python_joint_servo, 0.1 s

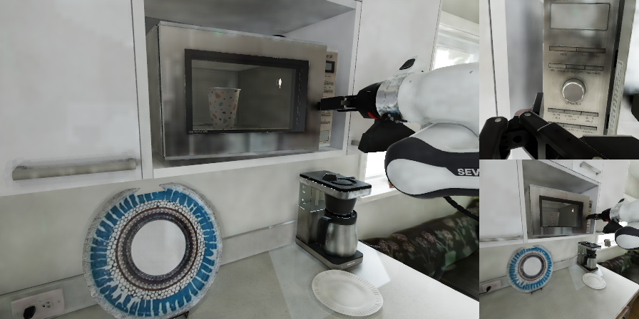R joints -36 -37 33 -131 -3 185 20, 582 41 642, 98 -19 -9, 19 98 -2, 88. Camera 115 595 642, 84 -50 -20, -51 -86 1
arm.servo_j([-0.636, -0.650, 0.568, -2.289, -0.048, 3.221, 0.356])
arm.gripper.move(0.088)

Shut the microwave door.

arm.servo_j([-0.735, -0.577, 0.649, -2.213, -0.048, 3.274, 0.376])
